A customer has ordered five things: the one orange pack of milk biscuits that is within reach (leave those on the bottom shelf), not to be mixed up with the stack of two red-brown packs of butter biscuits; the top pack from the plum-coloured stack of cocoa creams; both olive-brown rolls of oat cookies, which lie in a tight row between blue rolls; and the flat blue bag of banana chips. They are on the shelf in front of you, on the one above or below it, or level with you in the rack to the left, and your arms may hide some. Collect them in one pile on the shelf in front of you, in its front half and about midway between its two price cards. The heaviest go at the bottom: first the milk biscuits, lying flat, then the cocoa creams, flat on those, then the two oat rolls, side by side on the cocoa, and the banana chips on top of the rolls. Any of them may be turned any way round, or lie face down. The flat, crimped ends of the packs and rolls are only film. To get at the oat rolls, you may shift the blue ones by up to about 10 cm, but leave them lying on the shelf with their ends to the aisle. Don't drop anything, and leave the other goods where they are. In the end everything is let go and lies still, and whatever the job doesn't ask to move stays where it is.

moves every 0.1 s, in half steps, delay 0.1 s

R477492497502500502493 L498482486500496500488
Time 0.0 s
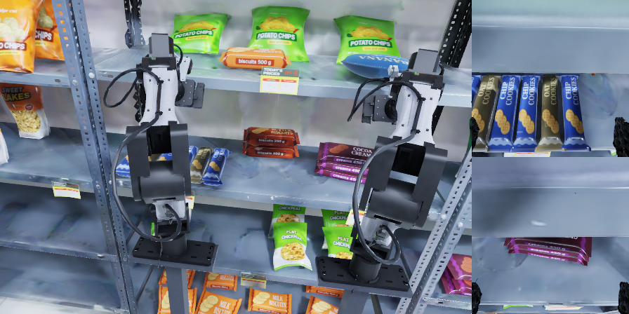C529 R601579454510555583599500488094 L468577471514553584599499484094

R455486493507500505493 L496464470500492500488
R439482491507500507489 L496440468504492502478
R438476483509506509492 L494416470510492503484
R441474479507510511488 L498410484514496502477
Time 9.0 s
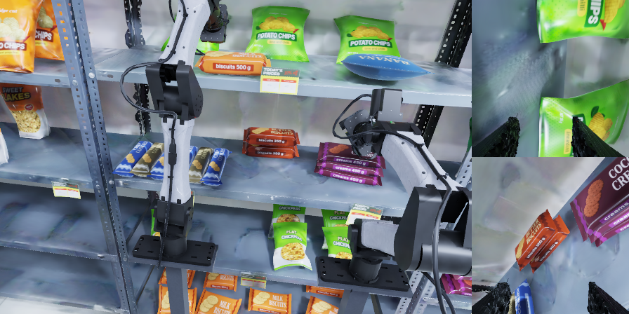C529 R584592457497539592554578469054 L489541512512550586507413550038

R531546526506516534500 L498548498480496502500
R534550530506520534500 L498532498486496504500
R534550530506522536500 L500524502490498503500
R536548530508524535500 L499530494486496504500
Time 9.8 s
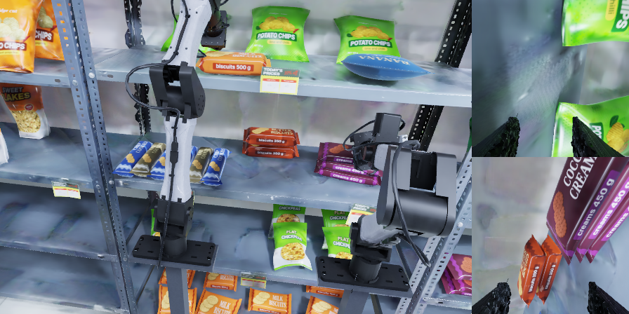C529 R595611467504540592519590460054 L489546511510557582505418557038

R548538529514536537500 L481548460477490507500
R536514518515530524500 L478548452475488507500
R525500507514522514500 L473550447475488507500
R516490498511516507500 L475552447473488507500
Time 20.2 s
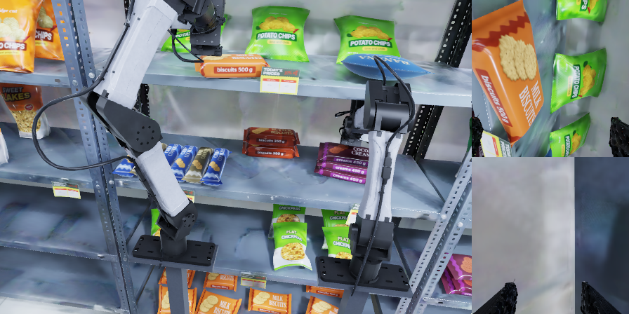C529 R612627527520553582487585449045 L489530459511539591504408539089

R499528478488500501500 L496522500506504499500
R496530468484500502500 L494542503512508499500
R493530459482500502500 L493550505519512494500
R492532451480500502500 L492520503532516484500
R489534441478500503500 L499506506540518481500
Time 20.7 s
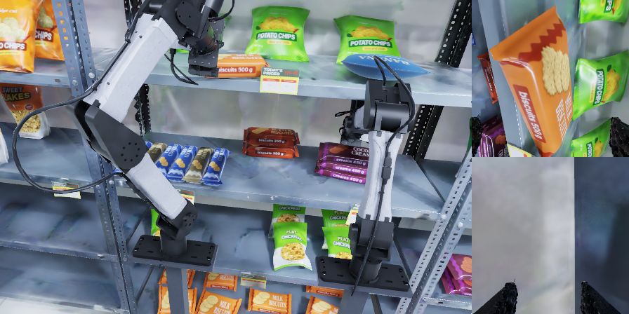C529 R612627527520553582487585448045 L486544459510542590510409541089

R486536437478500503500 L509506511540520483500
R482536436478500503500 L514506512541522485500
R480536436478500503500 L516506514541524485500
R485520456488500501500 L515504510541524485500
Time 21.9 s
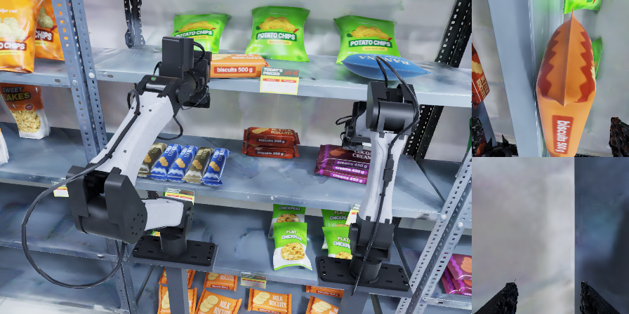C529 R612626520522545587489589457044 L484558464524513596503401513089

R481394460549500486500 L521478538510506497500
R476398454541498489500 L520474536510506497500
R474402451535498490500 L518470534512504497500
R471410445529496492500 L517468522514504496500
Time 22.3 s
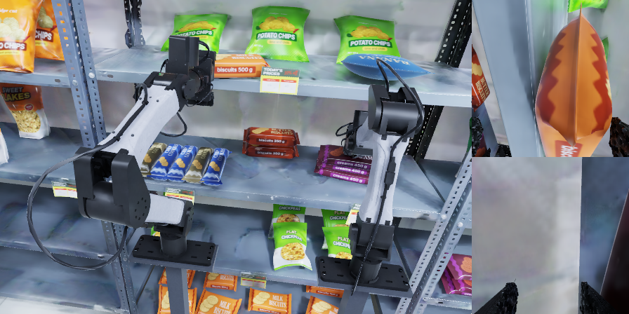C529 R611624512525536590492593465044 L486559471525515596504401515089

R471412445527496493500 L511466511514504496500
R471414445525492493505 L508466501514504496500
R473416447524492495505 L508468497512504497500
R475420447522488495509 L506468497512504497460
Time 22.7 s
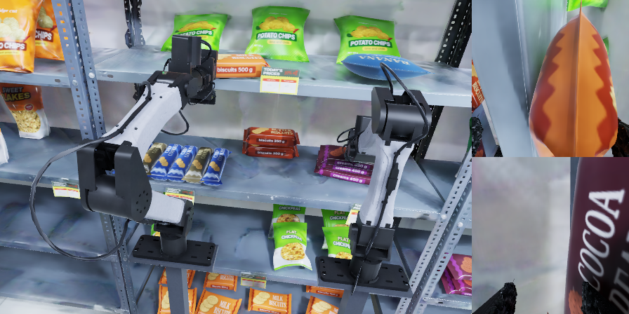C529 R609624501525536590492593465047 L486559473525515596504401514089

R471424447518486496507 L506470497512504497460
R475428445516484496510 L499460494508504497460
R475434445516484496507 L493458491498504500460
R476436465518484496500 L495458491498504500460
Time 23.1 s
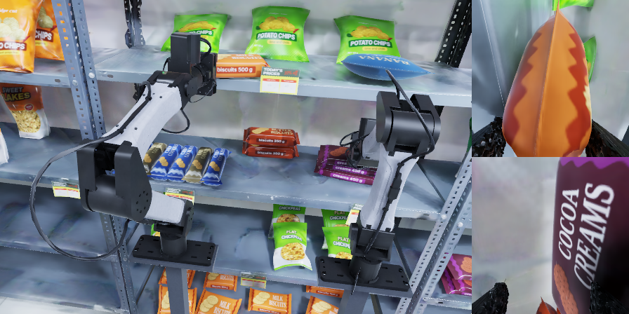C529 R608623491524538589492592462059 L487555473526510596502400509055

R476440469516484496507 L493448489502504500460
R475442473516484496507 L490444485
R476444467516486496500 L488436485506502499490
R477442479518488496500 L490438485508502499490
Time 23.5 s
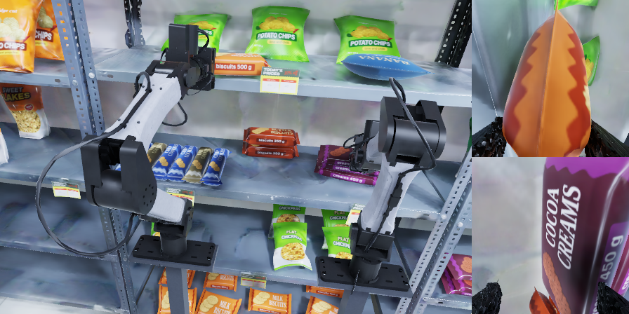C529 R607625483520544588491590457066 L486553473527514595503401514054

R481412496530488494506 L493444489512502499490
R485392508537488491506 L495450489514502496490
R487390506539488491500 L497454490514500496490
R487392508539488489500 L497454490514500498490
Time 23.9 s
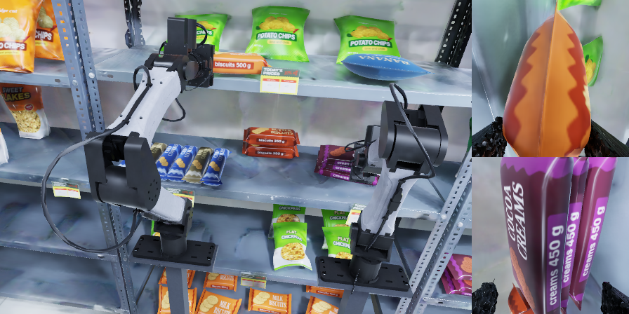C529 R605629477518551584489586450072 L485552473527517595504401516054

R487394508537488490500 L497454492514500498490
R487396508537488490500 L497456492514500498490
R487396510539488489500 L497458494514500496490
R488396516539488489500 L498460496514500496490
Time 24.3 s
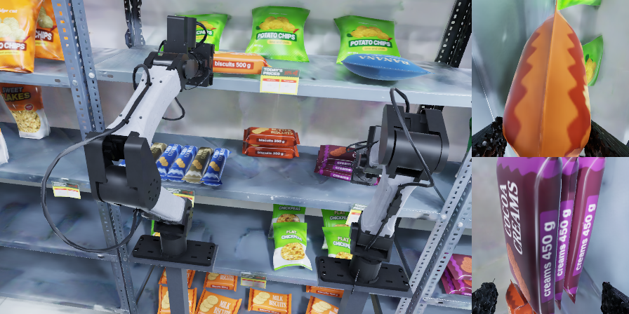C529 R605629474517552584489585449072 L485551473527517595505402517053

R489396524541490489500 L500462496513500494490
R489392527541490489500 L500464498513500494490
R491390529543490489500 L500468498511500495490
R491390529543490489500 L500470498511500495490
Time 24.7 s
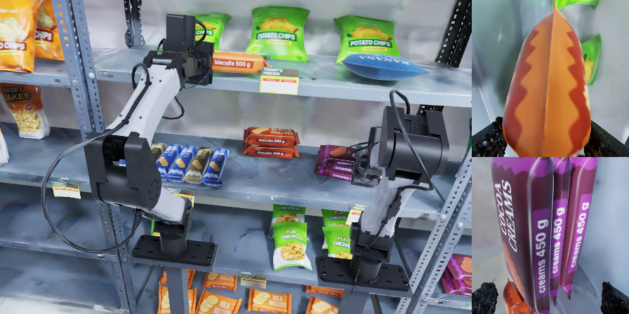C529 R604630473515553584489585448072 L485550472527517595505401516053

R493396527541492487500 L500470500511500495490
R497408527537496488500 L500474500511500495490
R499428524529498490500 L500476498510500497490
R502448520521498493500 L500482498508500497490
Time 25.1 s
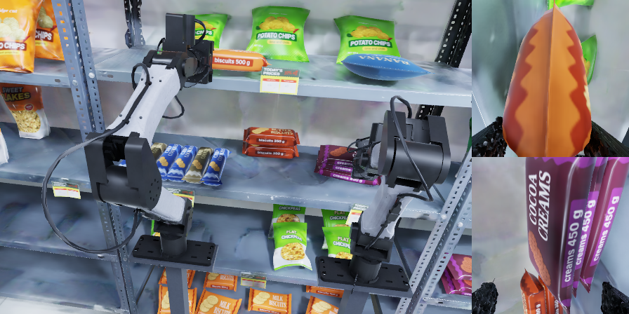C529 R604622475514544589493590457072 L485548473527514595504401513053

R502460516515498494500 L500490498
R501468512514500496500 L500494498
R501474510510500497500 L500496496
R501480508508500499500
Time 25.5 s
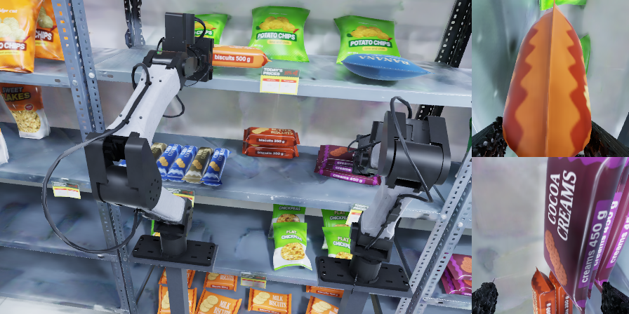C529 R604618476514538591495592462072 L485547473528512595504401511053

R500488504
R500492502
R500496502
hold
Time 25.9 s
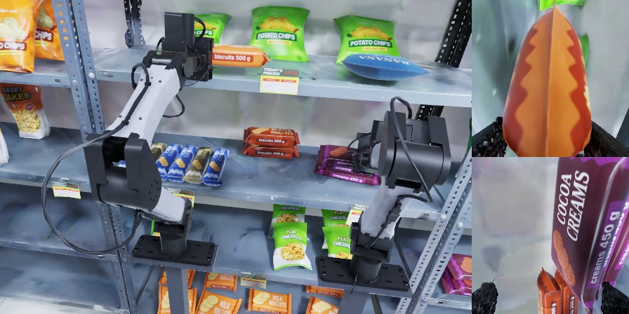C529 R604617477515536592496593464072 L485546472528511595503401511053

hold
hold
hold
hold
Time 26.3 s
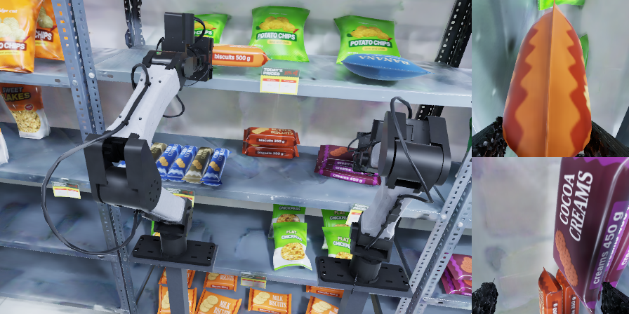C529 R604616477515536592496593465072 L485546472528511595503401510053

hold
R498522502504500500500 L504490481505506489490
R497540506508502499500 L507478461512514478490
R495564509510502499500 L515474440515522470490
R494586503508502501500 L522480431518528466490
R498576502514504498500 L532506434510534469490
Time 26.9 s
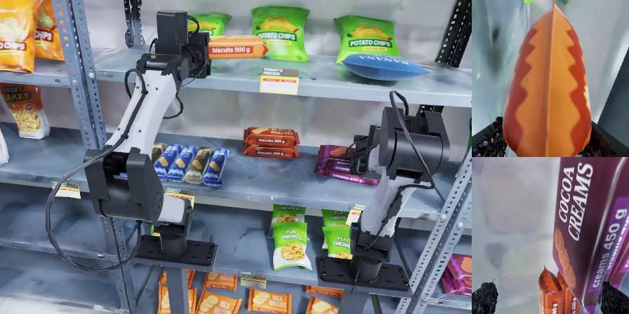C529 R603621479513532594497595468072 L484540465532500595493400502053

R500558504522506495500 L538532445503538471490
R503542508526506495500 L539556457495538478490
R505534509528508495500 L539566459492538481490
R510512515526508495500 L539582469486536488490
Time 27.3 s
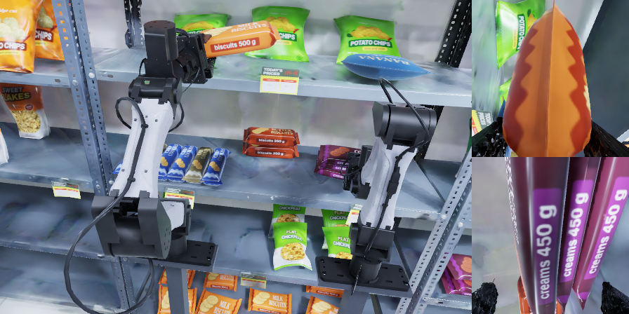C529 R601635481512529595497596471072 L488537451545483587479403492053

R510496519522508495500 L535590474483532490490
R515480526520508496500 L532598482481528496490
R516484532514508496500 L529604488478522499490
R516502530506508499500 L524612501474516501490
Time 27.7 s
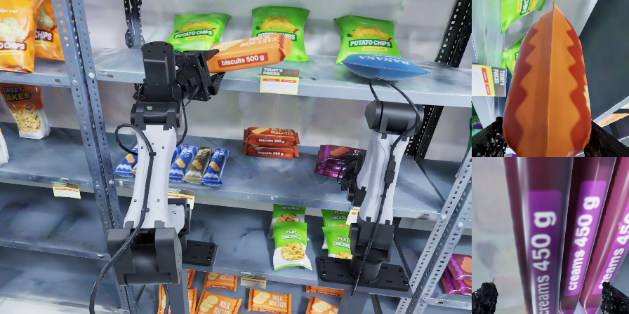C529 R601635486513518597499598482072 L493544441559480578475403493053

R515516526500508500500 L519620510470510504490
R515526526496506500500 L519630522467506508490
R515528526494506501500 L512638533465498512490
R514526516494506501500 L506648548462488517490
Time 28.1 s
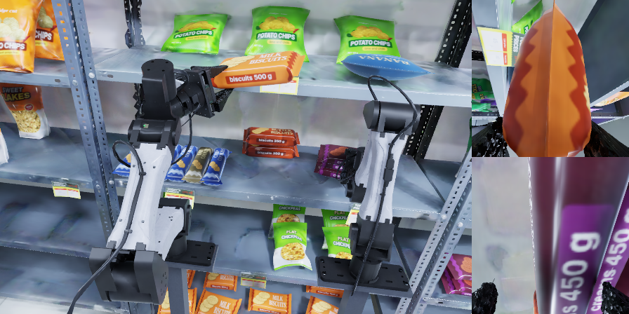C529 R602633492514513598500599487072 L499551435569480569475403497053

R511528507492506501500 L501656558460480521490
R510532497490506503500 L493634559464476520490
R509532495490506503500 L491634561469472524490
R509532495490506503500 L493632559471472528490
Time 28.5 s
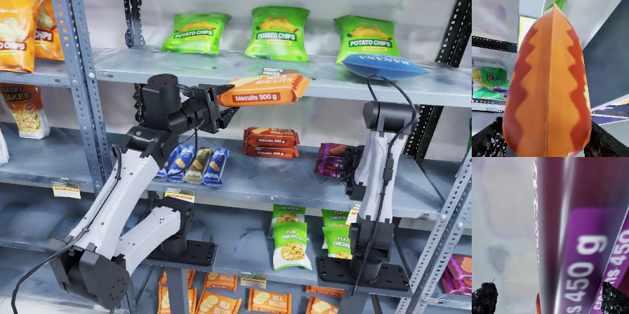C529 R603632494514512598500599488072 L502562436572488568478403506053

R509532495490506501460 L501638558473474529490
R507530495492506501460 L509642555472478532490
R507520495494506501460 L505642560474474533490
R505508495498504500462 L503638560476474533490
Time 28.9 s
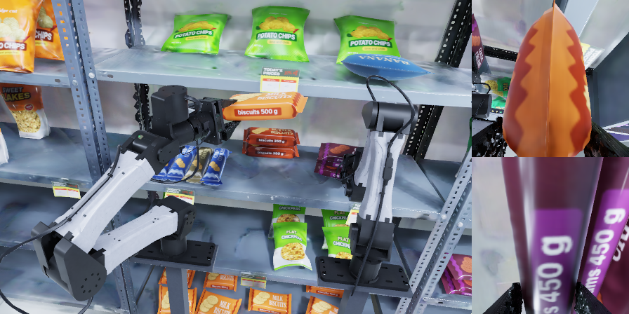C529 R603635494514515598499599485037 L504573440569497572484402512053

R505508495496504500463 L507634562478474533490
R505508495498504500463 L509630561480476533490
R505492489 L513618559483478530490
R502478482 L513604555489480525490
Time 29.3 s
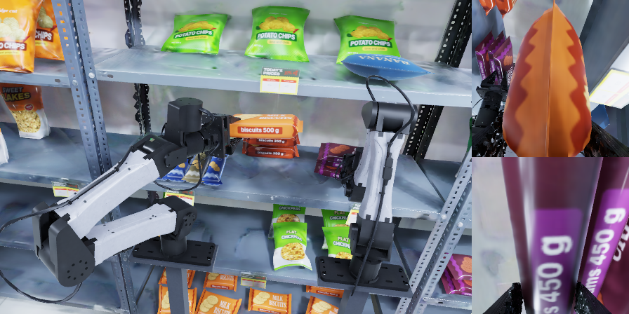C529 R603635494515515598498599485037 L506588446563513577493403522053

R497464474 L513592555492480521490
R494452468 L512588553496482519490
R493460475 L514584553498482516490
R492470485500496496465 L514582551498484514490
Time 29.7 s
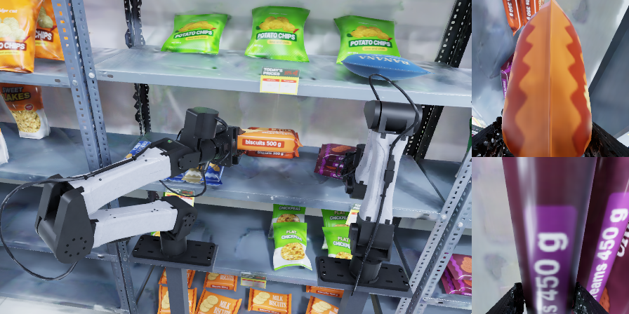C529 R604632491518517597496598483035 L509600453556523579500404528052

R493474491503494496466 L516578550499484512490
R491476493505494495466 L514574549499484510490
R489476493505494495490 L514570549501484508490
R489476493505494495490 L512568547503484506490
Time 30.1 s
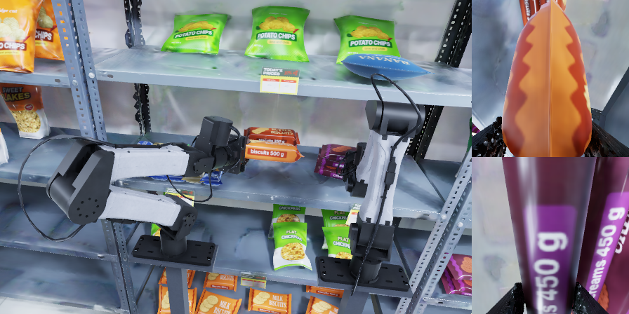C529 R604632490518519597496598482035 L513612461550531581504406533052

R491476495505494495490 L514564547506484503490
R492478499505494495490 L511562545506484503490
R492478503507494495490 L511560543508484501490
R494480503507496495490 L511558541508484499490
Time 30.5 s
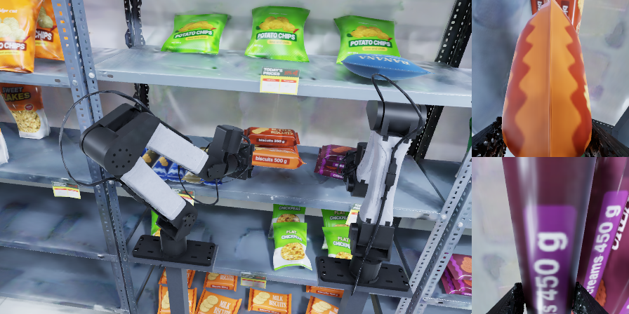C529 R604631489518520596496598481035 L517622469545533583505406535052

R495480505507496495490 L511556539510484497490
R495480505508496497490 L509554537510486497490
R497482504508496497490 L511548539513486494490
R497482504508498499490 L513538541515486494490
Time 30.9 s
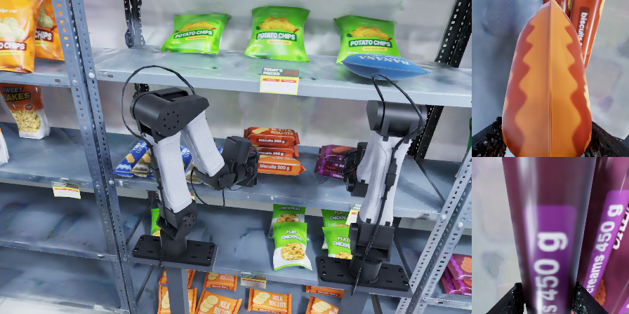C529 R603631489517520597498598480035 L521633475542533585505406535052

R498482504508500499490 L508514533515488494490
R502482504508500499490 L506502530515490492490
R502484504506502499490 L503502524515492494490
R502484504506502499490 L498514520510492497490
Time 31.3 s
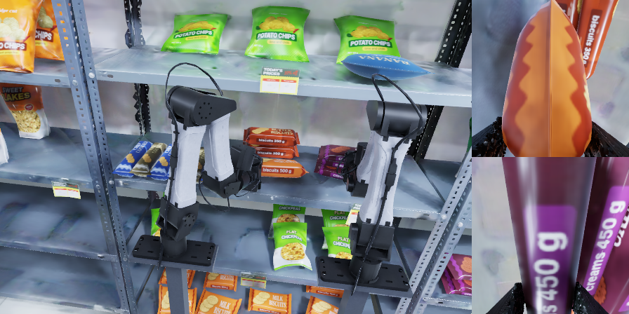C529 R603631489516520597498598480035 L525638481541528587500405531052

R502484504506502501490 L491532511502492504490
R504484503506502501490 L487536506501492506490
R504484503506502501490 L486536504499494506490
R502484504506502499490 L486536504499494508490
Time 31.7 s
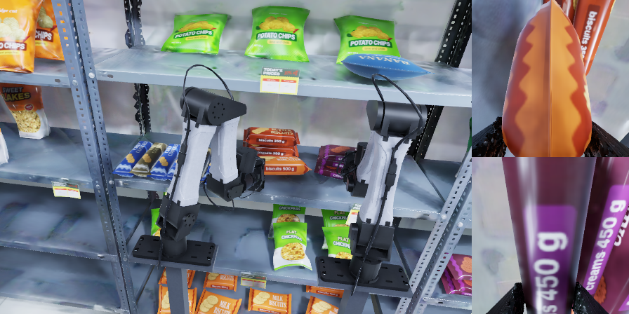C529 R603631489516520597498598480035 L527640483541524588498404528052

R502486504506502499490 L482536500499494508490
R502486502 L482536500499494508490
R502488502 L479538496499494508490
R502492502 L479528496501494506490
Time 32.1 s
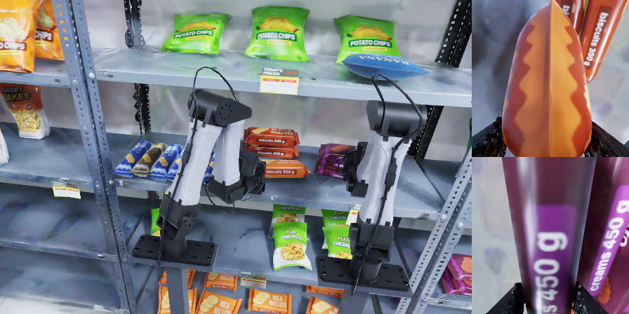C529 R603630489516518597499598482035 L527643484541525588498404528052

L479522494501494506490
L479520492499494508490
L479520492499494508514
L477520493499494508506
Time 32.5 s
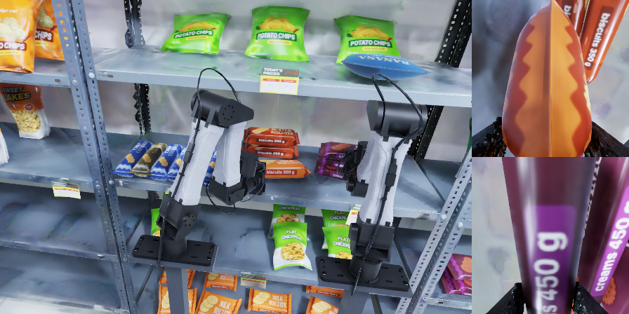C529 R603629489516517597499599483035 L528643484541524588497404528052

L479520492499494508505
L477528491497494510500
L478532488493496513500
L480530488493498513500
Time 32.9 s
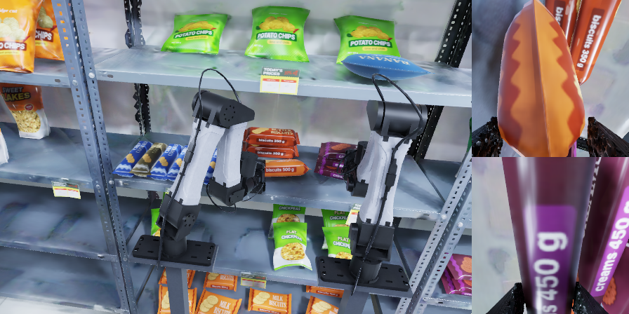C529 R603629489516517597499599483035 L527642485540521589495403525059

L484526488493498511500
L487524490495500511500
L491520493495500509500
L495514495497500506500
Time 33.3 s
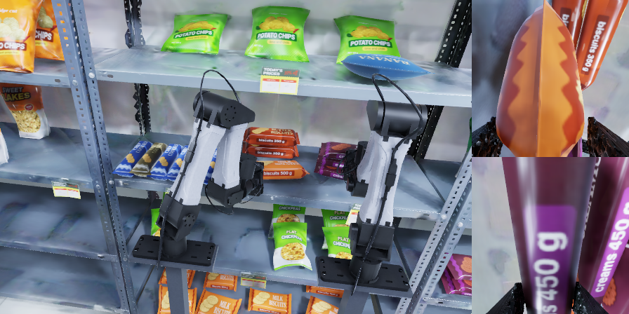C529 R603629489516517597499599483035 L525644484538523589497404526059

L498510498
L498512498
L500512498
L500512498
L500512498
L500512498
L500512498
L500510498
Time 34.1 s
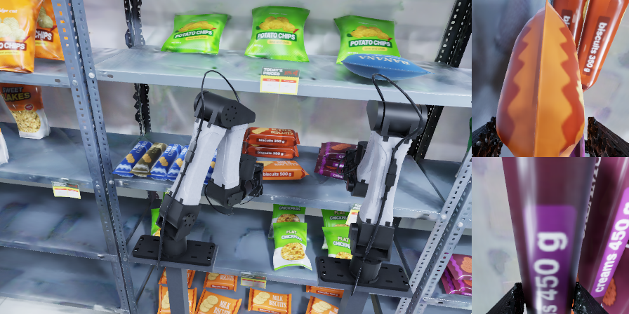C529 R603629489516517597499599483035 L525644484538523589498403526059

L500510498
L500508498
L500508498
L500508498
L500508498
L500506498
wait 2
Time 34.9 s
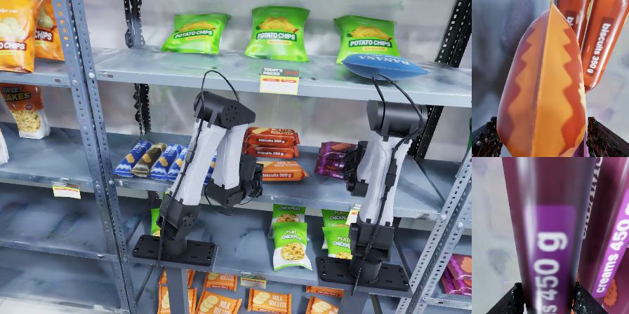C529 R603629490516517597499599483035 L525645484538525589499404527059

hold
hold
hold
L504498503487504510512
L507496507476506519512
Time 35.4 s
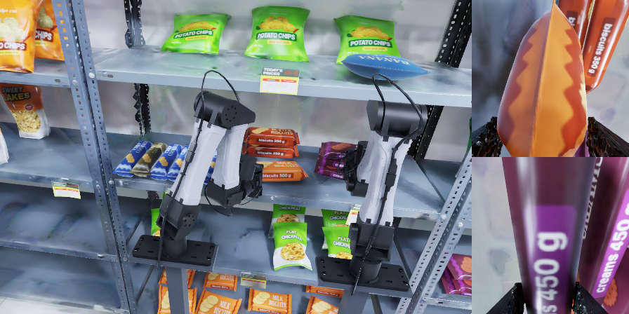C529 R603629490516517597499599483035 L525646483537526589500404528061

L512488513467508526520
L516484518463508529514
L515498508459510531517
L511510495457512531510
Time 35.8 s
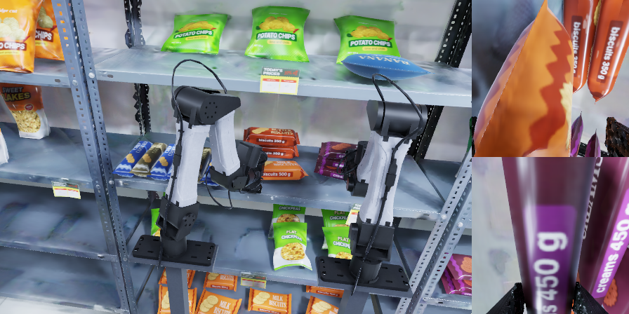C529 R603629490516517597499599483035 L525643486533541585510409540086

L499516472467512524505
L489514457478510517500
L482506450487506510500
L482498448494506503500
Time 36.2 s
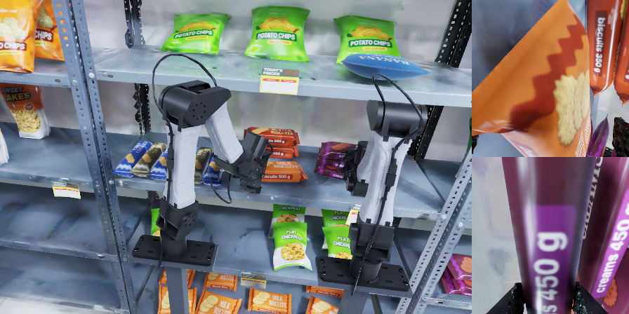C529 R603629490516516597499599483035 L525645484531556577521417552093

L478492450500508504500
L472496449501512508500
L463484458510522515500
L459470465519532520500
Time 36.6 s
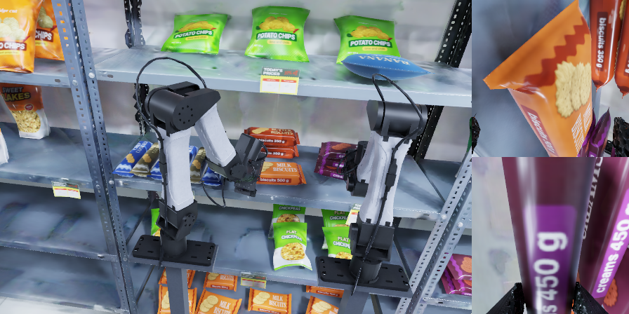C529 R603629490516516597499599483035 L521643478532555577524416550093

L458462467523542523500
L458462471525546525500
L464462468525550527500
L467470462524552529500
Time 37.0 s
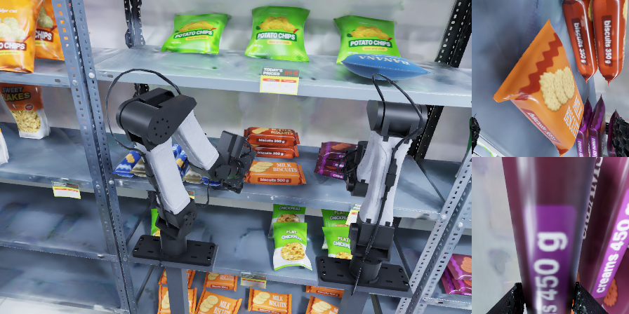C529 R603629490516516597499599483035 L512635475538547580536413534093

L468478453522554532500
L468484449520556534500
L471490447516558534500
L475494445516558534500
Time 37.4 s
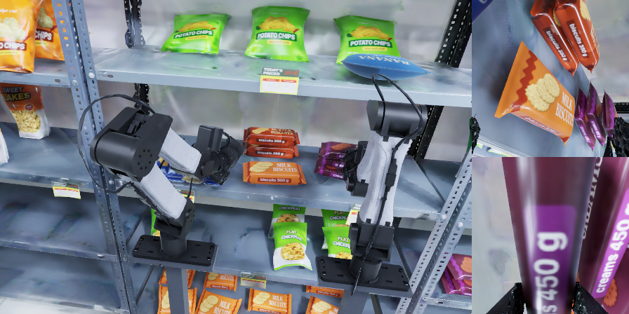C529 R603629490516517597499599483035 L503625473546538580551415511093

L483500442514560533500
L489496441514562531500
L493492444515564528500
L500478450519564526500
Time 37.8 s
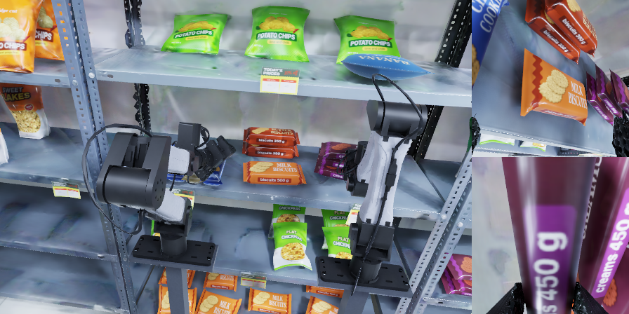C529 R603629490516517597499599483035 L495624469553539575565425493093

L505464457525566523500
L509458459529564523500
L511464460529562521500
L513470460526560517500
